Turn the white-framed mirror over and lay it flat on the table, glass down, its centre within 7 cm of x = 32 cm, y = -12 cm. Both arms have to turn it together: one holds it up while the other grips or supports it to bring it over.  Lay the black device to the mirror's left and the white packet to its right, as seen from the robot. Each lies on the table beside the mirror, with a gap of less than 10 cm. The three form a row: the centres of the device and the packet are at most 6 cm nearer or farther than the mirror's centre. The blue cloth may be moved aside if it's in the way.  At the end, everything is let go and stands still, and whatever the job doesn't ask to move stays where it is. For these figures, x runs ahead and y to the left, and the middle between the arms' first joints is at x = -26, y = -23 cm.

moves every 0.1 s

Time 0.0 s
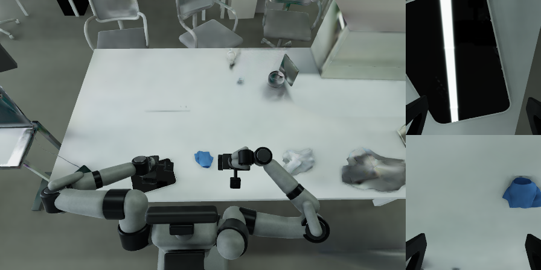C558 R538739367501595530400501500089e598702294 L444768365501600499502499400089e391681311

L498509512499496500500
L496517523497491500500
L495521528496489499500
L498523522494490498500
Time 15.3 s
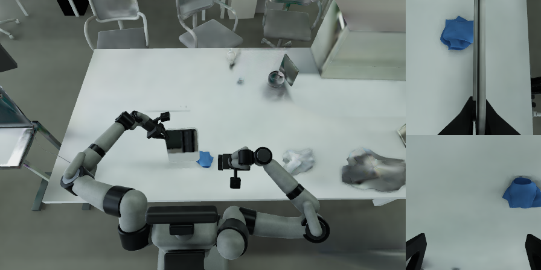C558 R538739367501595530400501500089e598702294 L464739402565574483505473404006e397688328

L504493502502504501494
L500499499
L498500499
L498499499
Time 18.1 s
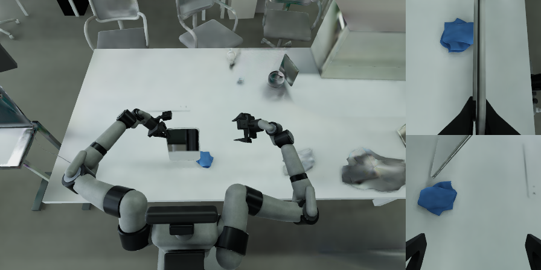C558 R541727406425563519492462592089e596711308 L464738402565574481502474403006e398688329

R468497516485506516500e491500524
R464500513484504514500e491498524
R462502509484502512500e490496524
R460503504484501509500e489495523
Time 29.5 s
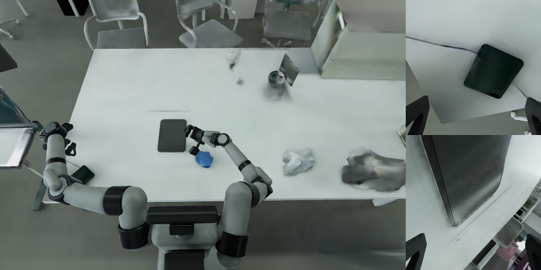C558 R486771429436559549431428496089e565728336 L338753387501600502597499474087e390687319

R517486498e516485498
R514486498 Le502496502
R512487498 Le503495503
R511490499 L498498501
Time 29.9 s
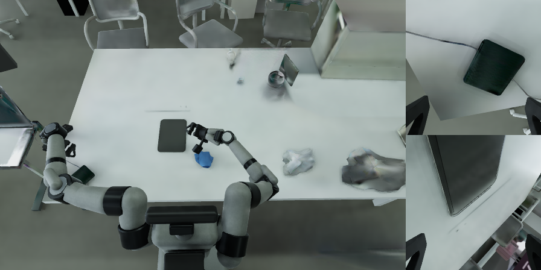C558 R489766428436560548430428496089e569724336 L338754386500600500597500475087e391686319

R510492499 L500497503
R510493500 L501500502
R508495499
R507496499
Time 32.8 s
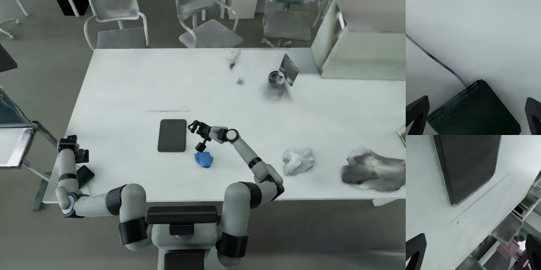C558 R494760427437560548430429497089e573721334 L342778388487597521597509521087e390712313

L497517489507494497500
L496512492507494497500
L500512494506495497500
L502514494506495497500
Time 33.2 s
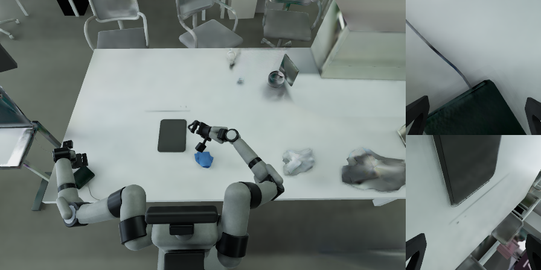C558 R494760427437560548430429497089e573721334 L340783385488594530595502532087e390720306

L502510495503497498500
L502505497
hold
hold
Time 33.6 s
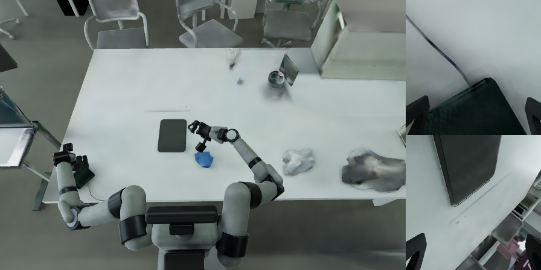C558 R494760427437560548430429497089e573721334 L340785384488594532594500534087e391723305

hold
L498509507
L495518515501500500500
L495520512
L498515506
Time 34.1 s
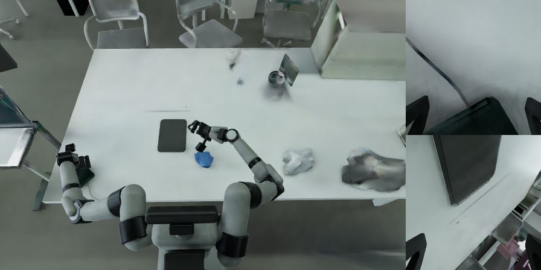C558 R494760427437560548430429497089e573721334 L339792387489594532594500534087e392722309

L499509496500501500500
L500506487498500499500
L501503480
L500502474497500500500
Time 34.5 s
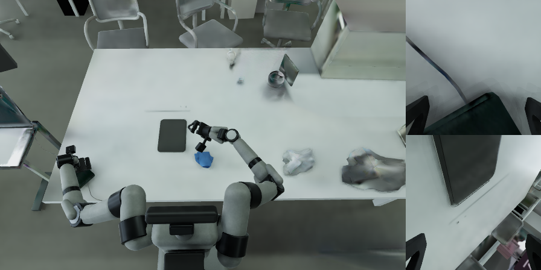C558 R494760427437560548430429497089e573721334 L340793384490594533594499533087e392724306

L500503470496500500500
L501505468497500500500
L500505466
L501507465496500500500
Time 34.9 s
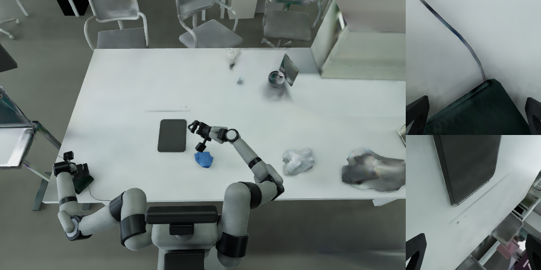C558 R494760427437560548430429497089e573721334 L340792374489594532594500533087e391728295

L502508464495500499500
L504507466497500499500
L504508465497500499500
L505508467496500498500
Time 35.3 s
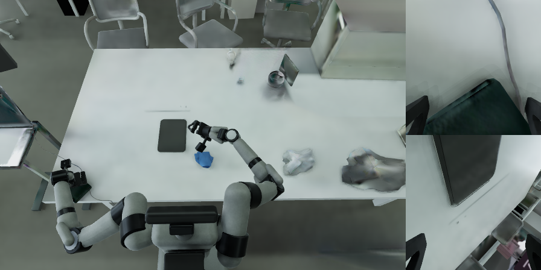C558 R494760427437560548430429497089e573721334 L340792363488594531594501533087e392730285

L505508472496500498500
L505508476497500498500
L504506485
L504506491
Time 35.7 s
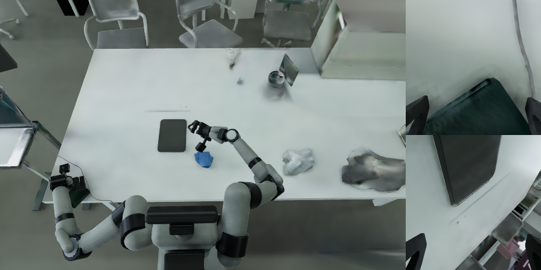C558 R494760427437560548430429497089e573721334 L340792358488595530594501533087e392731281

L502493497
L501479501499500499500
L501473501504504504500
L500471500509508509500
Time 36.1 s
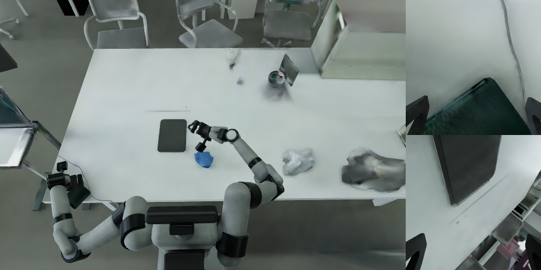C558 R494760427437560548430429497089e573721334 L340783359486593534595504530087e393730278

L503482492509510511500e509503463
L503489486509509511500e513506461
R504499499499501499500 L503487486509509511500
R508499497498502499500 L502484488510510511500
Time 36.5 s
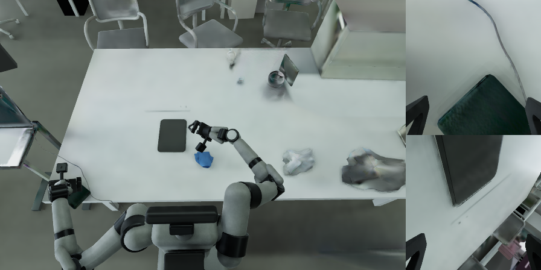C558 R494761427437561548430429498089e574720334 L341776356478585548597514520087e397731265

R529496491494506497500 L502483488510510512500
R548494485491509495500 L502484487510510512500e529517471
R562494484491512493500 L502483488510510512500e532521475
R562496483490512493500 L501481489512509512500
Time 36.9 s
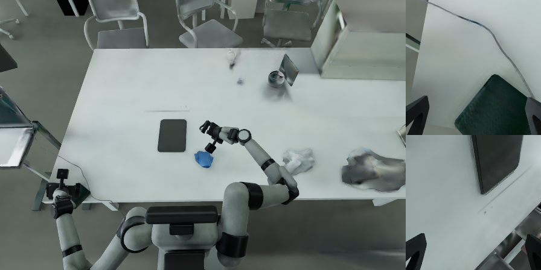C558 R512757421447571547426435515089e584711327 L342767353472570566595531508087e409737252

R559496481489511493500 L500479489511509514500
R559496482489512493500 L502485487509509513500
R560494483490512493500 L503494482507507514500e535517486
R559491484491512493500 L504496481507506515500e538520490
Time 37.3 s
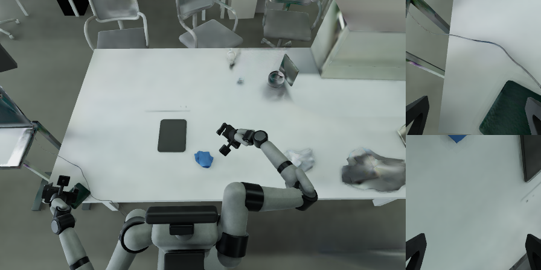C558 R535756414461582541424445536089e593697318 L343761348467554578587550502087e420741246

R560492483491512493500 L507504479506505515500
R559493481490511493500 L507506478504504517500
R558495480490511493500 L510512476503502519500e545519499
R557495479490511493500 L509518472503501519500e547519502
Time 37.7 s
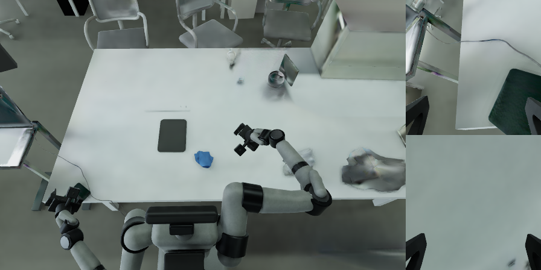C558 R557752408474590536427458553089e596683311 L347764340461540583571570500087e435748244

R558499476490511493500 L509519472503500518500
R557499476491511493500 L507516472503500519500
R557499476491511493500 L509517473502501519500e530509507
R557499475491511493500 L508522469501500518500e527509509
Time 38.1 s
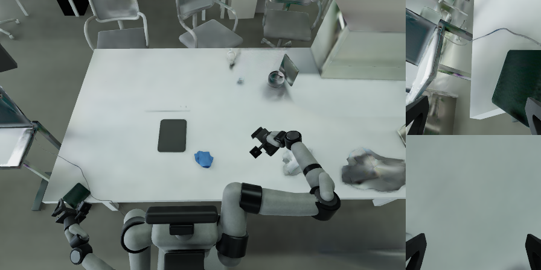C558 R580751399488596527432473568089e596674306 L351770330454524585549587502087e448752245

R556500475491511494500 L507522474501501518500
R556501475490511494500 L508520481500503518500
R555500475491511494500 L506522488496505517500e501508514
R554500476491511494500 L504526492493506517500e498510519
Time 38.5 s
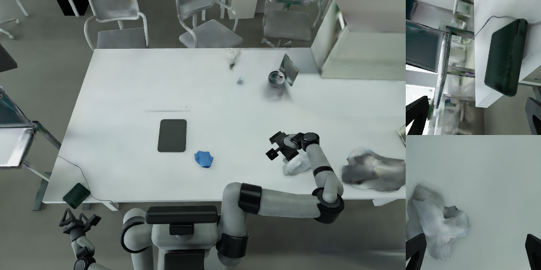C558 R602751391501599516442488581089e596670303 L355779323454515587526596497087e451754248

R547500478492510494500 L501522497494505515500
R539501482493508495500 L501520497494506513500
R527501487495506497500 L501517499495506510500e492505513
R520502491497505498500 L501515500495505508500e496507517
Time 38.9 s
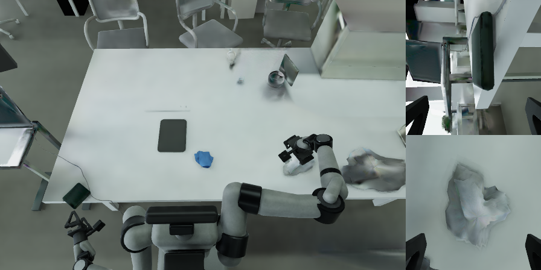C558 R617750385509599507451498587089e596670303 L356787322458515590509599488087e448756253

R509503495 L499506501498501505500
R503502498 L499502500
hold
hold
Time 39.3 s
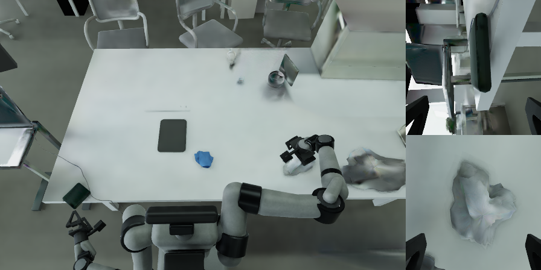C558 R619750384509599506452499588089e596670303 L356788322459514590507599488087e448757255

R499502500
R499502500
hold
hold
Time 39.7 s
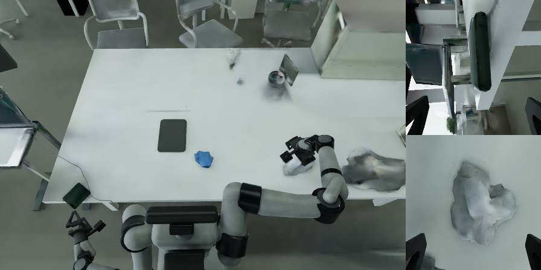C558 R619751384509599506452499588089e596671303 L356788322459515590506599487087e448757256

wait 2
R513516504504497497500 L493503511500500500491
R526531508509494494500 L486505523500500500491
R531542508510492493500 L483505531500501500483
R527543508510492494500 L484504532500501501489e482507529
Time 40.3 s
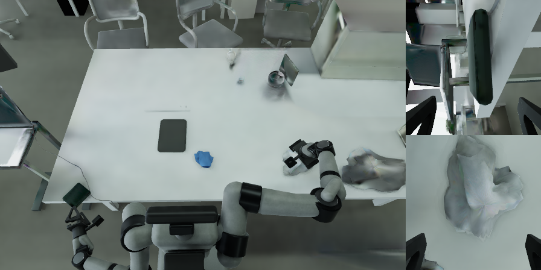C558 R629762387516597518445493583089e597676305 L350790329458515590506599487070e443759260

R527541510511492494500 L487504522500500500492e488506526
R529540511511492493500 L492502517
R528541510511492494500 L497502509500501500479
R525543510511492494500 L499504502499501500480
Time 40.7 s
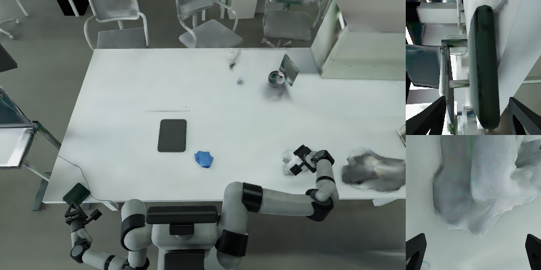C558 R642776391522591536435486575089e598689309 L347790335458513590506599488050e440760267

R519541507508494495500 L501502501499501500460
R512539506506496497500 L501501501499501499460
R503528505504497500500 L501502501499501499467e502502506
R497520503 L501502501500500499482e502502507
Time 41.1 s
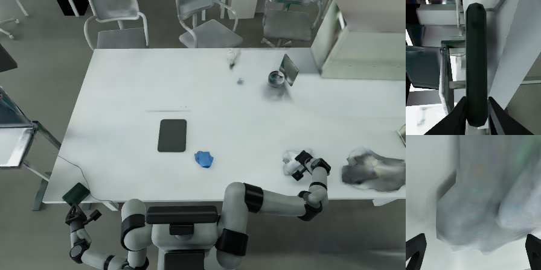C558 R648788393525587544432484571089e596703312 L347790335459514590505599487019e439760267

R496511503 L501502501499500500482
R495511501 L501503500499500500482
R495510501 L502502501
R495511500 L502502501
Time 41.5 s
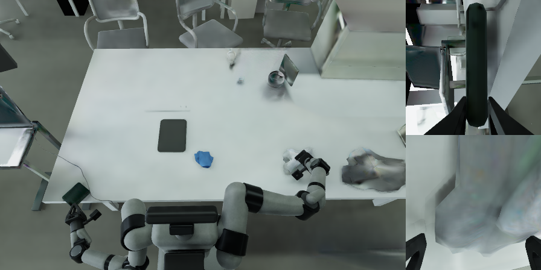C558 R649789395525586545432482571089e595705313 L347790335458513590505599488019e440760268

R494512499 L501499501
R493513498 L501496501
R493512498 L500483503498502500490
R493511498 L500471504499504499490
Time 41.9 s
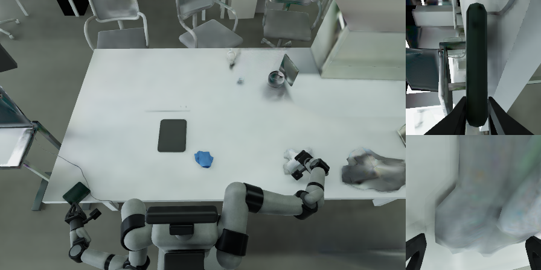C558 R649790395525585546432482571089e595707313 L347788336460517590507598484019e440760268

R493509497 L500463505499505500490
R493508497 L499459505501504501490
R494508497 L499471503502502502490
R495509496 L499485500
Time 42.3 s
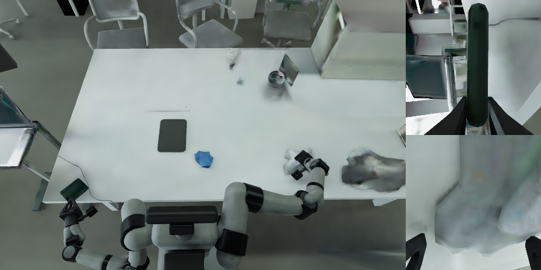C558 R649790395525585546432482571089e595707313 L347779337464520591507598481019e440760267

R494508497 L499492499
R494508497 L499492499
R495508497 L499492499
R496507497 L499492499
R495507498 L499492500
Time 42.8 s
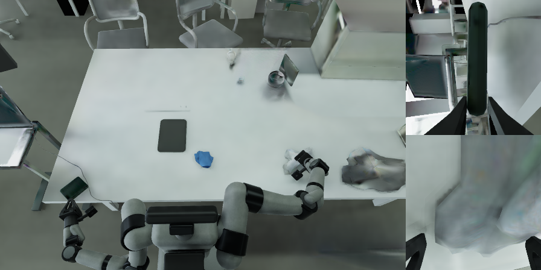C558 R649790395525585546431482570089e595707313 L347778337464519591506598482012e440760267

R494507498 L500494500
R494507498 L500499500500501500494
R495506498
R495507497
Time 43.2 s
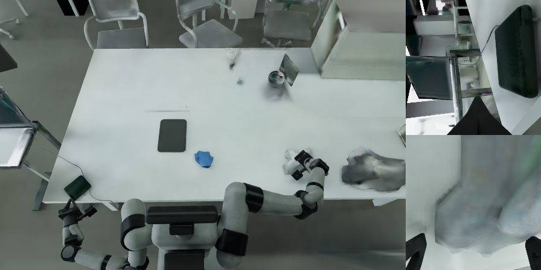C558 R649790395525585546431482570089e595707313 L347776338465517592505598483000e440760267

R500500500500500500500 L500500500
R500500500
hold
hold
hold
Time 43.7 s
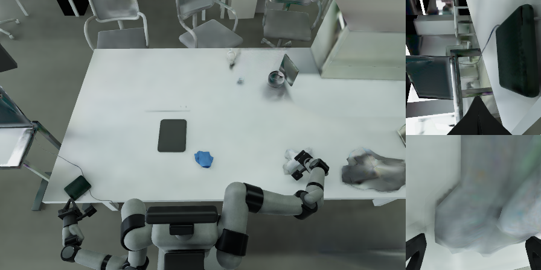C558 R649790395525585546431482570089e595707313 L347776338465517592505598483000e440760267

hold
hold
L493501509493501497500
L487502517486502493500
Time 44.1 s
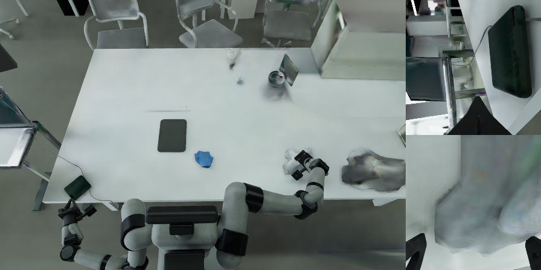C558 R649790395525585546431482570089e595707313 L346778339467526591509597476000e438759268

L482498523483503493500
L480497523483503493500
L481500522483503492500
L483501523483503492500
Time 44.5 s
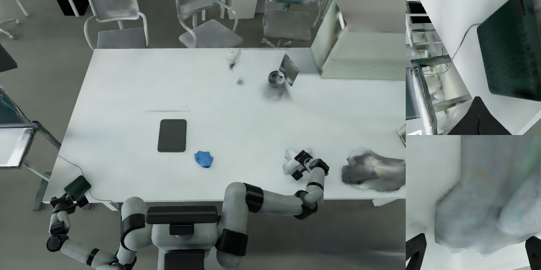C558 R649790395525585546431482570089e595707313 L339778347475551583518586453000e426756270

L484501524482502492500
L484500523482501492500
L487501523483500493500
L489503522483499494500e473485515
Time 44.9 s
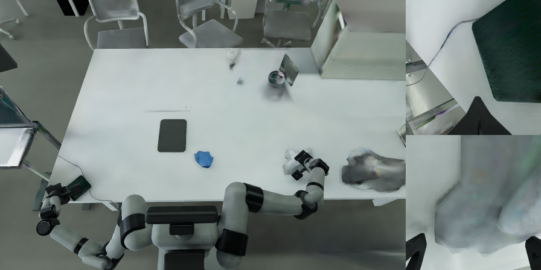C558 R649790395525585546431482570089e595707313 L334779354483570569526571435000e415752275

L492506521482497495500e479488515
L493507520482495496500
L496508521482494497500
L497509520482493498500
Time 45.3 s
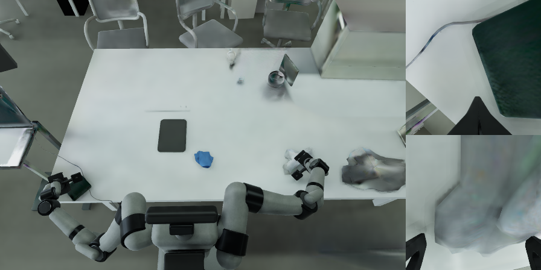C558 R649790395525585546431482570089e595707313 L332784362486588545537547420000e408747283

L497507518483494499500
L497504517486495499500
L496503513488495499500
L496505509489495499500
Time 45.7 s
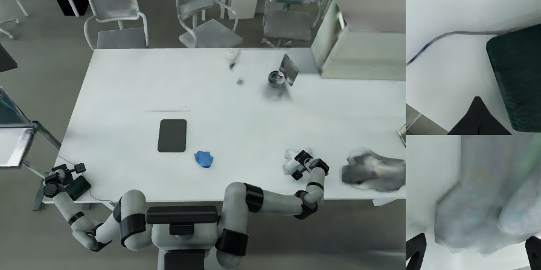C558 R649790395525585546431482570089e595707313 L332787369486595527543530415000e403743291

L497504509490496499500e486485512
L496504509491496500500e485483512
L495500505494497501500
L497498502
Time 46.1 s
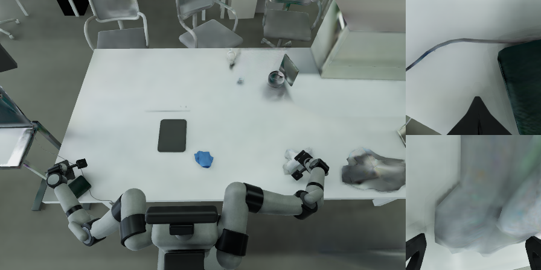C558 R649790395525585546431482570089e595707313 L332788372487598517547521414000e399739294

L498499499
L498501499
L498501499
L498501499
hold
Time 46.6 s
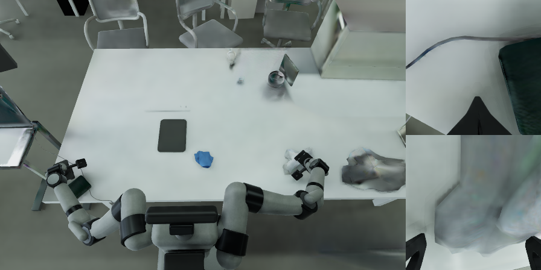C558 R649790395525585546431482570089e595707313 L331788372486598516547521414000e399739295

hold
hold
L498509500
L497517499
L499519499
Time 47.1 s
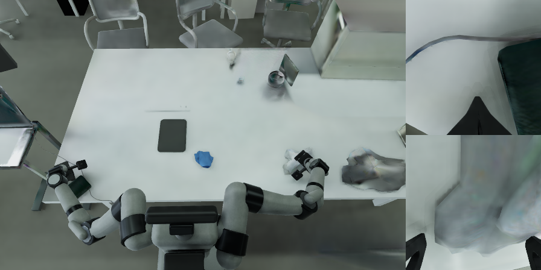C558 R649790395525585546431482570089e595707313 L330792371486598515548520415000e399739295

L500514500
L503507498
L506504493
L509501489e502506480
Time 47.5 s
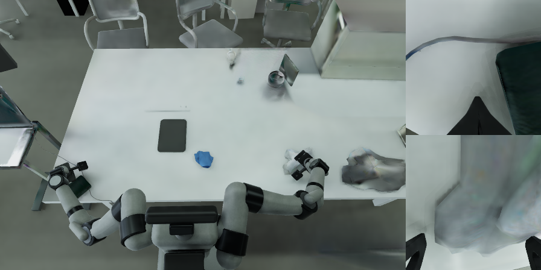C558 R649790395525585546431482570089e595707313 L331793370485597516548522415000e400740294

L512505483e503507476
L513505478
L513502477
L515503479
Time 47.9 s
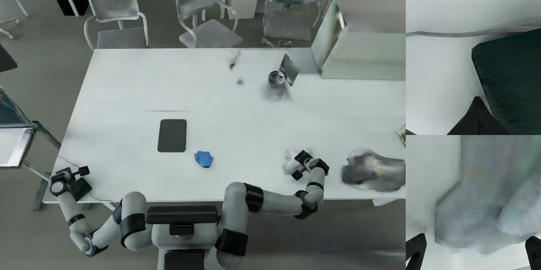C558 R649790395525585546431482570089e595707313 L334793363483597516547522414000e402743285

L517507479
L512506483e504502479
L509505487e500499483
L504500494
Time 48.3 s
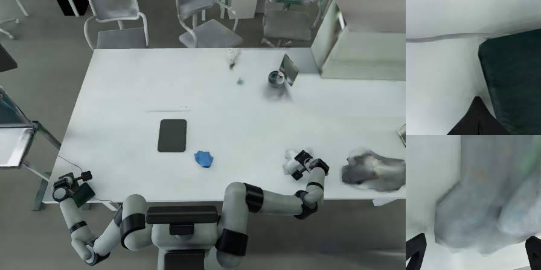C558 R649790395525585546431482570089e595707313 L338795357485598515548521414000e404744278

L502496499
L500482501502500499514
L499469502504501500507
L505465489510502504540e507499470
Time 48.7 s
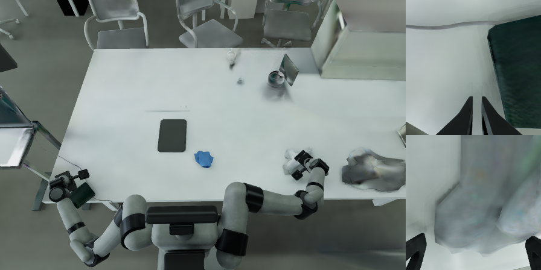C558 R649790395525585546431482570089e595707313 L338786357484597520547526416013e405744275

L513470473514503506537e521507453
L516482460515503506540
L517490458516502505540
L515494465518503506540
